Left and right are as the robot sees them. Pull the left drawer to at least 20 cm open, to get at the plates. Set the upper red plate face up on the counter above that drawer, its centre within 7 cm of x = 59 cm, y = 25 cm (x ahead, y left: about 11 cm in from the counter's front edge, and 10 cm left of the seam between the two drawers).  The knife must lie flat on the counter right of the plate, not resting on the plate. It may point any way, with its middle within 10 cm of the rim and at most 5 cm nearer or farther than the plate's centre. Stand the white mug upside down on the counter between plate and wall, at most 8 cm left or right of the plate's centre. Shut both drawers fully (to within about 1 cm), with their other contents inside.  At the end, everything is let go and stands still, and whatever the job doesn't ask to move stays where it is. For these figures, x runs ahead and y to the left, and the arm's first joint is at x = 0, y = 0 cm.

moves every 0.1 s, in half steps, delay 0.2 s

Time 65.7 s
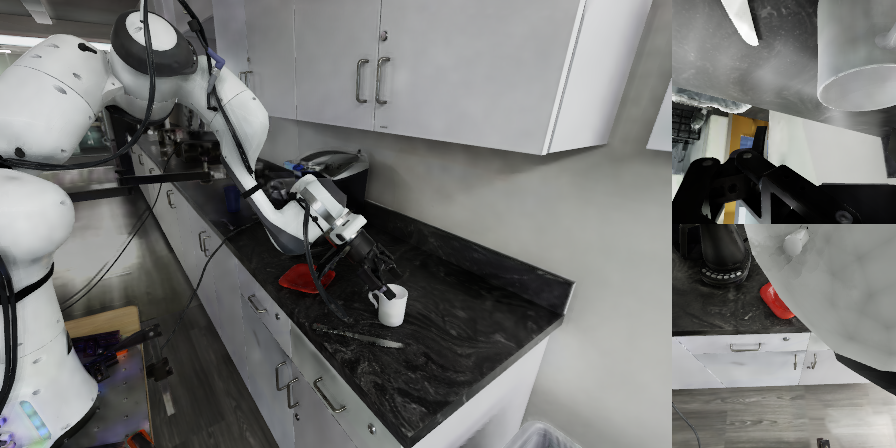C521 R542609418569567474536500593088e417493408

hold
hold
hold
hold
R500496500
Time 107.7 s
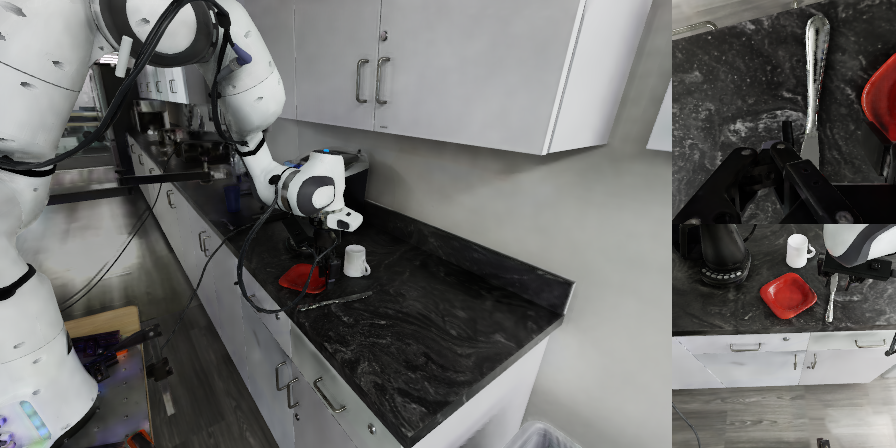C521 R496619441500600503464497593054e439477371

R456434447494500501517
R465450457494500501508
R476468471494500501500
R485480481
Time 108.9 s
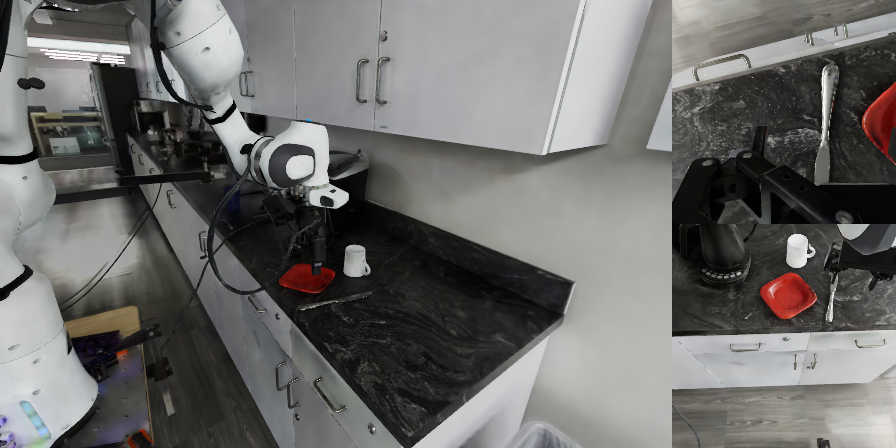C521 R487602430500600500464500593088e422463364

hold
hold
hold
hold
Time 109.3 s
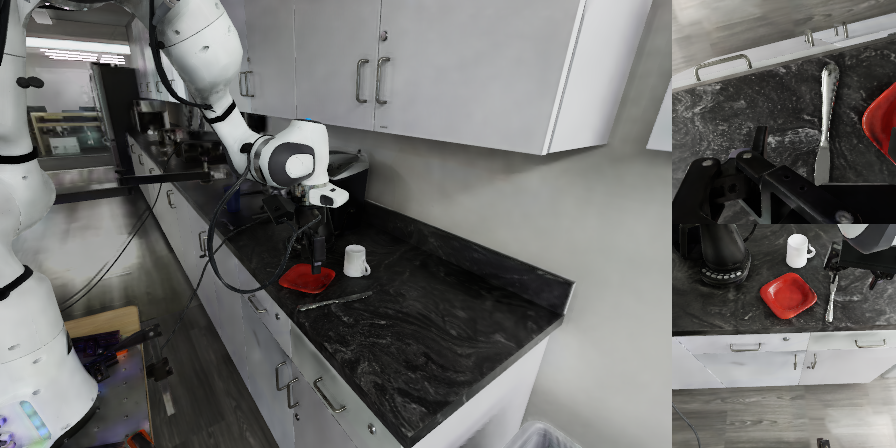C521 R487602430500600500464500593088e422463364

hold
hold
hold
hold
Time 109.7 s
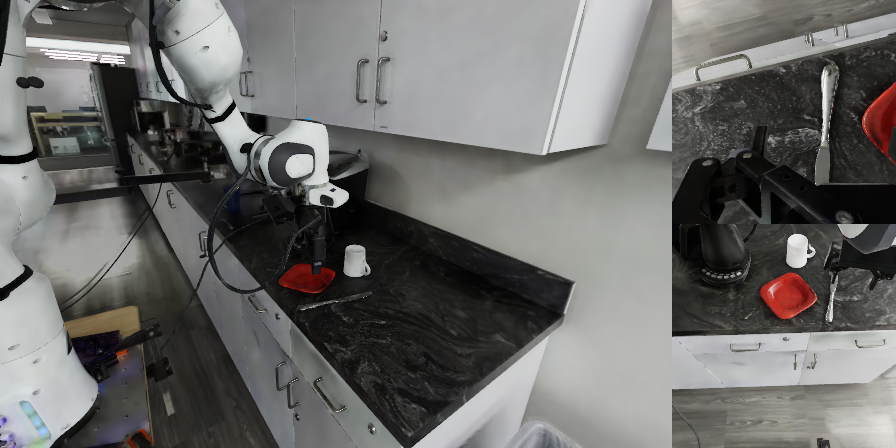C521 R487602430500600500464500593088e422463364

hold
hold
hold
hold
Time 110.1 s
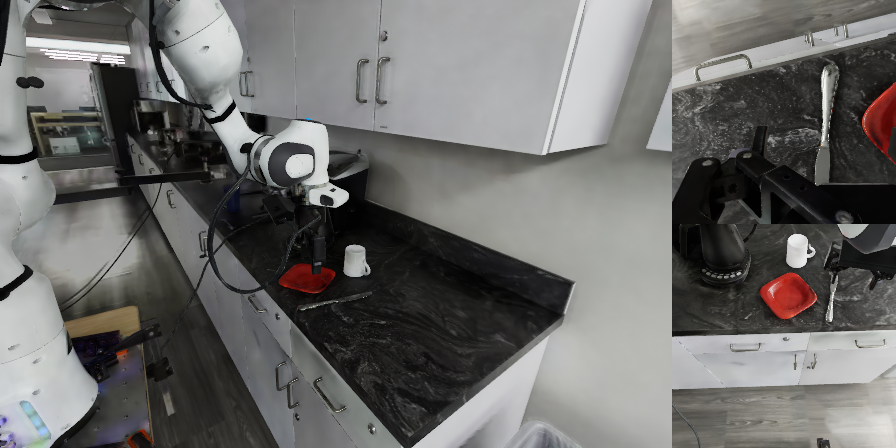C521 R487602430500600500464500593088e422463364

done
